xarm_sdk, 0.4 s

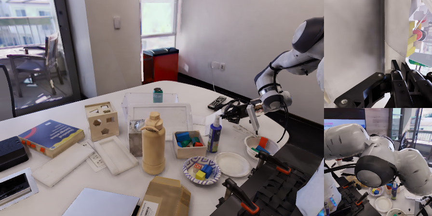R 550 -402 59, 73 50 -47, 39 26 88, 8. Camera 35 516 639, 65 -60 -47, -67 -75 2
arm.set_servo_cartesian([550.4, -402.2, 58.7, 117.9, -0.4, 124.1])
arm.set_gripper_position(82)

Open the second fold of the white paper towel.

arm.set_servo_cartesian([549.8, -402.0, 58.8, 118.0, -0.4, 124.0])
arm.set_gripper_position(0)
